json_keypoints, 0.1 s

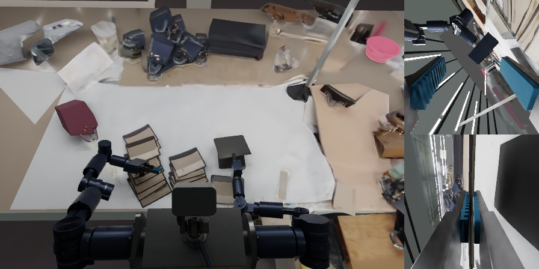R 518 -222 112, 98 -1 -21, -21 -4 -98, 4. L 411 197 149, -24 -97 -2, 60 -14 -79, 56. Camera -144 -6 1350, 55 -2 -84, -1 -100 2
{"right": {"points": [401.1, -221.4, 136.6, 521.0, -221.7, 123.6, 516.0, -222.7, 100.1]}, "left": {"points": [440.1, 313.0, 150.6, 433.4, 191.4, 118.8, 388.2, 201.9, 178.7]}}

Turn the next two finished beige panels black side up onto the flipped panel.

{"right": {"points": [405.2, -220.5, 133.6, 523.6, -220.8, 111.9, 518.4, -221.9, 92.7]}, "left": {"points": [440.3, 313.1, 150.6, 433.3, 191.6, 119.3, 388.7, 201.9, 178.2]}}
